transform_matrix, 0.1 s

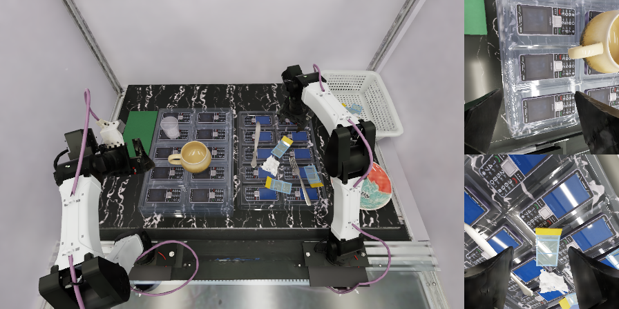R 453 -202 112, 30 -19 -93, -61 -79 -3, 62. L 242 316 180, 65 -27 -71, -4 -95 32, 84. Camera -122 9 856, 51 2 -86, 1 -100 -2
right matrix: 0.730 -0.614 0.300 0.453 -0.584 -0.789 -0.194 -0.202 0.356 -0.034 -0.934 0.112; gripper: 0.062
left matrix: 0.757 -0.040 0.652 0.242 0.179 -0.947 -0.266 0.316 0.629 0.318 -0.710 0.180; gripper: 0.084

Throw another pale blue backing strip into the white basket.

right matrix: 0.731 -0.630 0.264 0.435 -0.592 -0.777 -0.213 -0.201 0.339 0.000 -0.941 0.111; gripper: 0.063
left matrix: 0.756 -0.040 0.653 0.242 0.179 -0.947 -0.266 0.316 0.629 0.318 -0.709 0.180
